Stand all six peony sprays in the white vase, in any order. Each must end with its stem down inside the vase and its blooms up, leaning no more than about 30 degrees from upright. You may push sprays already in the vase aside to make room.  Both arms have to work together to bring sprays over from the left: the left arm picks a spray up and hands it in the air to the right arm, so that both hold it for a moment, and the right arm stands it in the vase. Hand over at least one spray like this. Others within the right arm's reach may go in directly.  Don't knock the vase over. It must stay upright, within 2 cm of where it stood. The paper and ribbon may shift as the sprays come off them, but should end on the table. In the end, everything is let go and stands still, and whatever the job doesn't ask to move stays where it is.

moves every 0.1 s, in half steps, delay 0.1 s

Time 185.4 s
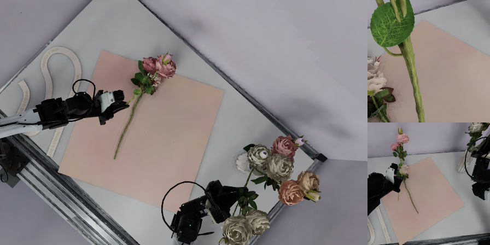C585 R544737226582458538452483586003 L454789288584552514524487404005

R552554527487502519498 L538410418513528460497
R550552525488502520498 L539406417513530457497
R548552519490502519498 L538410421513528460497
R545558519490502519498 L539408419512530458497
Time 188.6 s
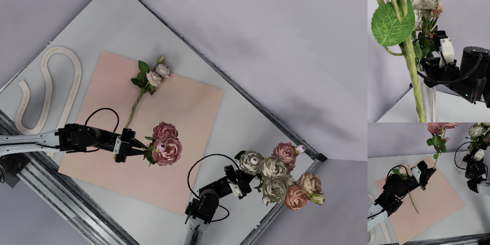C585 R560774236590490543456483588003 L479753249597498474475509404004

R500490494
R500490494
R500490494
R500490494
R502492496
R500492497
R500492497
R500492497
R500492497
R499492498
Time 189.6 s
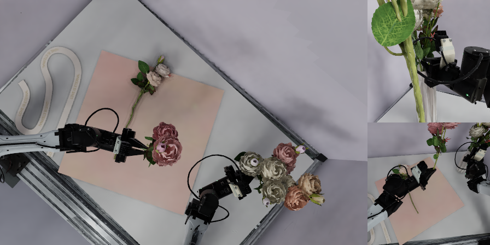C585 R560774236590490543456483588003 L479753249597498474475509404004

R500492500
R498494501
R498494501
R498494501
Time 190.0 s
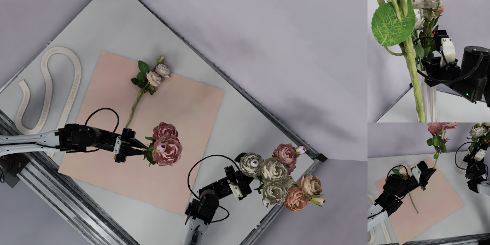C585 R560774235590490542457483589003 L479753249597498474475509404004

R498494501
R498494501
R498494501
R498494501
R498496501
R500496503
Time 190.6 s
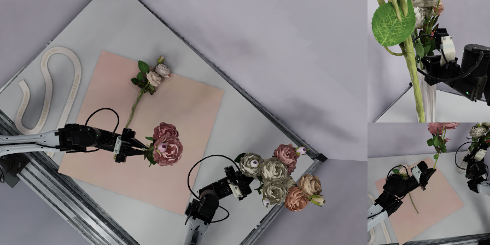C585 R560773235590490542457484589003 L479754249597498474474509404004

hold
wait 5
R498498501502500499540
R498496501502500499540
R489496496502500499535
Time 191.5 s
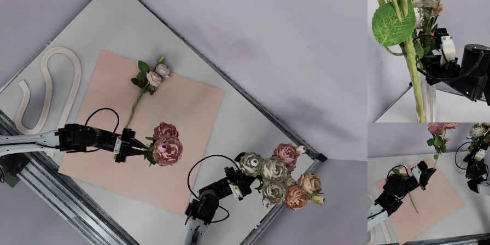C585 R561773235590490542457484589025 L479754249597498474474509404004

R479496494502500499506
R453496482500498500500
R430502470
R409510467492488506500
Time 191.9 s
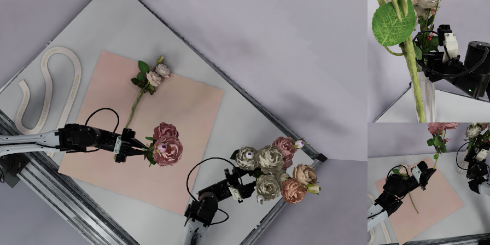C585 R559771232591488541458482589045 L479754249597498474474509404004

R399510471492478509500
R422512480492478509500
R424514488491472511500
R418522502486462512500
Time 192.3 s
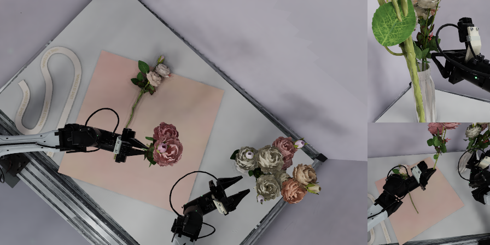C585 R547765225588488546453481586045 L479754249597498474474509404004

R423542511482462513500
R410524524482454510500
R404510532485450507500
R389504539484442506500
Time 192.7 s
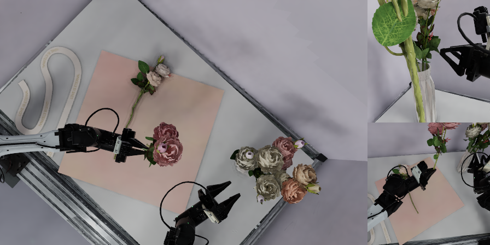C585 R536760223579489560439481577045 L479754249597498474474509404004

R379496540483438504500
R377494541483438504500
R376500542481436503500
R376502545481436503500
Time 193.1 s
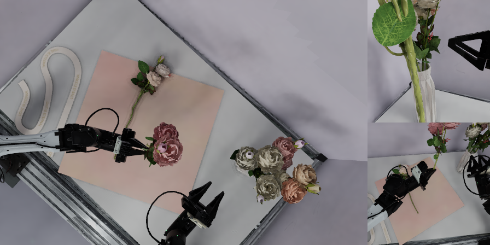C585 R522750225564487576423482561045 L479754249597498474474509404004

R376498548481436503500
R374486547483436501500
R373470542487436500500
R373464539488436502500
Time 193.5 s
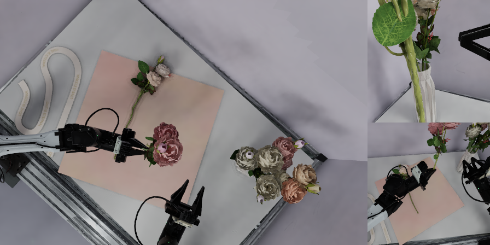C585 R506745228541489591409485539045 L479754249597498474474509404004

R372466538488436502500
R375472541487438500500
R377478544487440500500
R398492563486450502500
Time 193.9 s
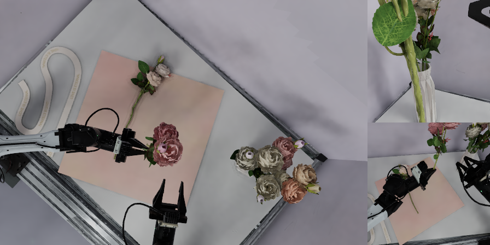C585 R491733231515487598402487514045 L479754249597498474474509404004

R421506577484462503500
R445532578483474504500
R461550578480482504500
R469550568481488506500
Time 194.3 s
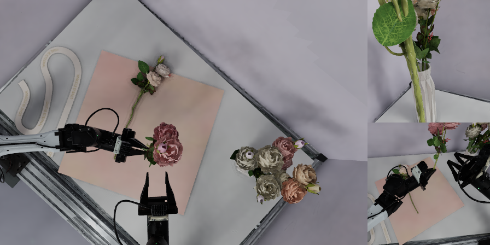C585 R482727238500487599401489498045 L479754249597498474474509404004

R474534565485490504500
R475530560488492505500
R477534553488492505500
R481538548488492505500
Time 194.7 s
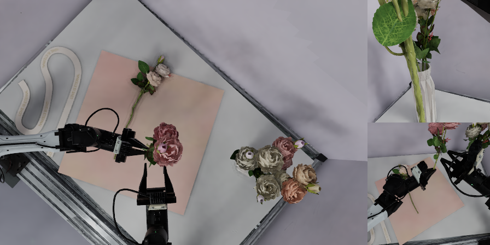C585 R481727244498488599401489497045 L479754249597498474474509404004

R479540547488492505500
R481538545488492505500
R479536547488494505500
R478536545488494505500
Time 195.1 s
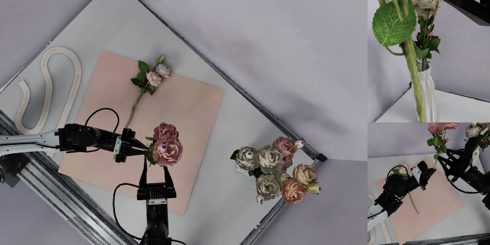C585 R481727247498488599401489497045 L479754249597498474474509404004

R478538539488494505500
R479540534488494505500
R482542531488494505500
R482540528488494505500
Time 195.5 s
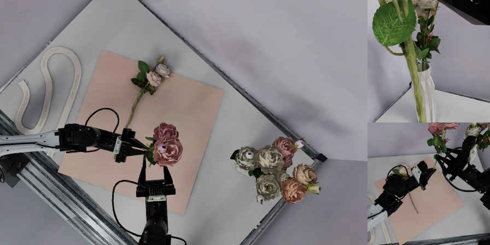C585 R480726249497488599401489496045 L479754249597498474474509404004

R482540528488494505500
R482542528488494505500
R485540526488494505500
R489530518491496502500
R494510505
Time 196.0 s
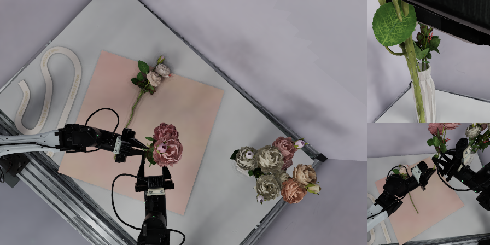C585 R479731252496493600401487495045 L479754249597498474474509404004

R496492498
R497486497
R499488496
R499492496
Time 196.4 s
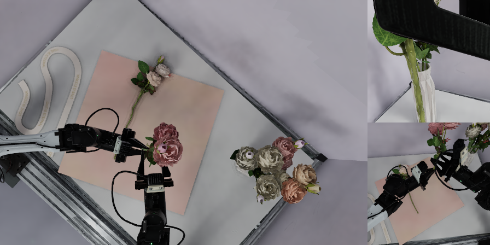C585 R478732253495494600401487494045 L479754249597498474474509404004

R500494497
R500494497
R500494497
R500494497
R500496497
R500496497
R500496497
R500496497
R500496497
R500496497
R500494497501500502460
R500494497501500502460
R500494497500500500470
